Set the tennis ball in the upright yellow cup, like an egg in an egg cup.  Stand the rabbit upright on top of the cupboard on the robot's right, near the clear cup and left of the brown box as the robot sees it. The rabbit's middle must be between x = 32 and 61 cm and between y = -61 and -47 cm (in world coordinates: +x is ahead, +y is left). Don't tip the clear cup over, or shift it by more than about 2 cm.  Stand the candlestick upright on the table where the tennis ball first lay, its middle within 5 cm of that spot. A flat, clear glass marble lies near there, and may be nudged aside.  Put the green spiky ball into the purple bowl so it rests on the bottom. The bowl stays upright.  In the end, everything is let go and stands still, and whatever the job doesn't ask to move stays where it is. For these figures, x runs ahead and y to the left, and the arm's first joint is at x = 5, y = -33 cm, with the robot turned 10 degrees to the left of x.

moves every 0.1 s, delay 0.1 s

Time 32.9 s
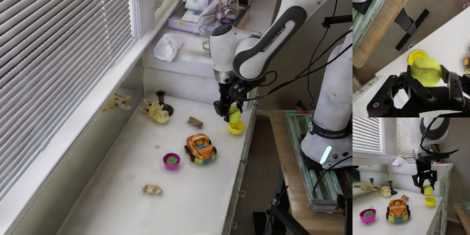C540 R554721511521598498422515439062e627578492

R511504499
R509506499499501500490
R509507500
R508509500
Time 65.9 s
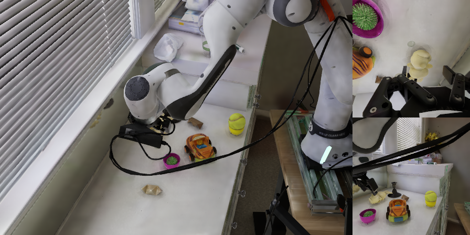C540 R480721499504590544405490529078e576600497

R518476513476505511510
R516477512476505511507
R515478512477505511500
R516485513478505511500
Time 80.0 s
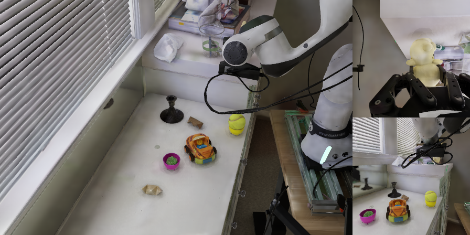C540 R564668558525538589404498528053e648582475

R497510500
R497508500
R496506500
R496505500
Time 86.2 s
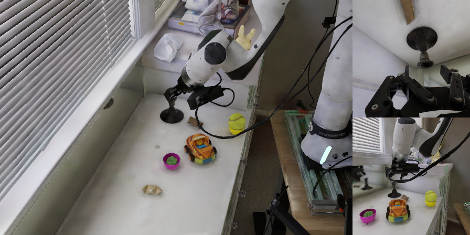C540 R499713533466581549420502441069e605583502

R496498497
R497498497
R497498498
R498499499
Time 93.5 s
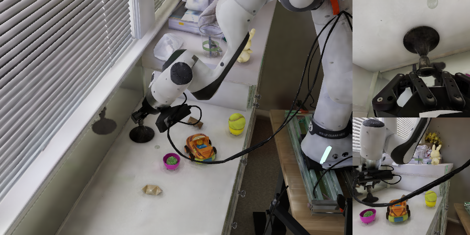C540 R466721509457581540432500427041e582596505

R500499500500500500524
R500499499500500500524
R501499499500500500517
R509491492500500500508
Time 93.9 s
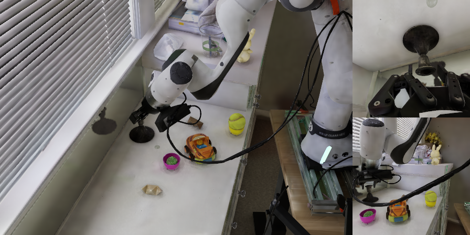C540 R466720509457581540432500427061e582596504

R516481486
R520463480
R524448477
R530439479501501499522
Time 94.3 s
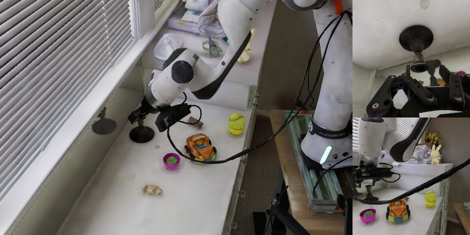C540 R466714504456581539432498426065e586593502

R534436483502501498522
R538444490502500497519
R539454494501500497510
R534473499501500497500
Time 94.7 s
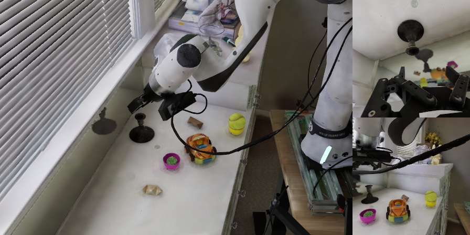C540 R470695499455580539432498427087e597586497

R527488502501500496500
R521499502501500496500
R516503502500500496500
R514504501500500496500
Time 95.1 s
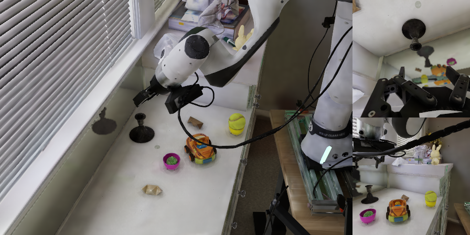C540 R474692499455580540432499427087e603583495

R513502501500500497500
R510500501
R507499501
R504498501
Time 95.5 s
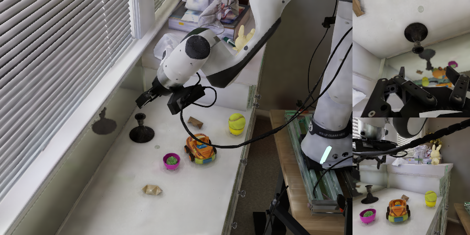C540 R477693499457581540432500427087e604583495

R502499501
hold
hold
hold
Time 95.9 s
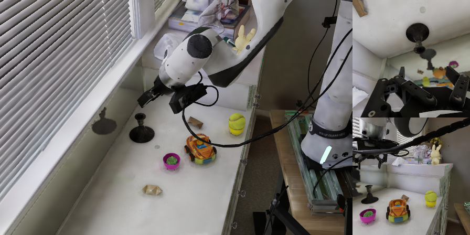C540 R478692499457581540432501427087e605582495

hold
hold
hold
hold
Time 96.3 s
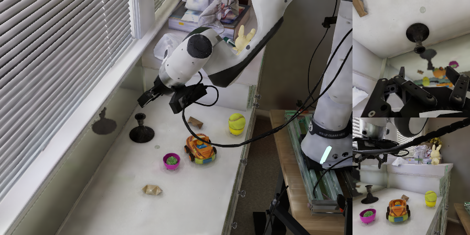C540 R478692499457581540432501427087e605582495

hold
hold
hold
hold
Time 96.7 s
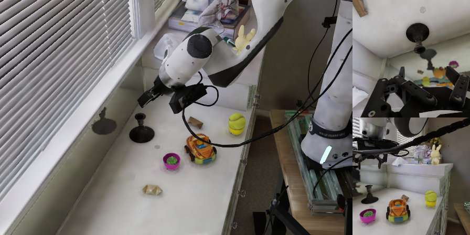C540 R478692499457581540432501427087e605582495

hold
hold
hold
hold
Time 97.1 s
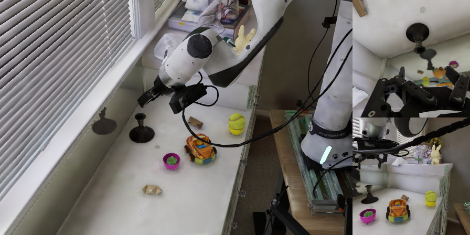C540 R478692499457581540432501427087e605582495

done
